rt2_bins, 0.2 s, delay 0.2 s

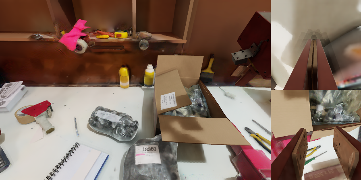R 492 -294 374, 35 -2 -94, 93 -8 35, 27. L 495 646 24, -23 13 -96, 9 -98 -15, 0. Base. Camera 170 -2 535, 84 0 -54, 0 -100 1

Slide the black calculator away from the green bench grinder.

0 128 128 128 128 128 128 166 123 112 128 125 131 117 255 128 128 128
